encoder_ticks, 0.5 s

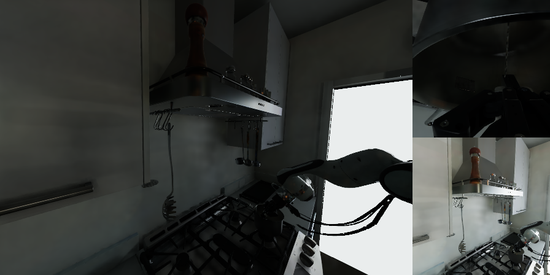R joints -29 8 16 -123 54 132 -110, 608 -27 130, 35 56 -75, -85 53 0, 2. Camera 94 637 677, 89 -45 -9, -45 -89 2
1717,2136,2225,646,2665,3549,800,2

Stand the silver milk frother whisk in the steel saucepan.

1721,2152,2227,661,2667,3549,796,19
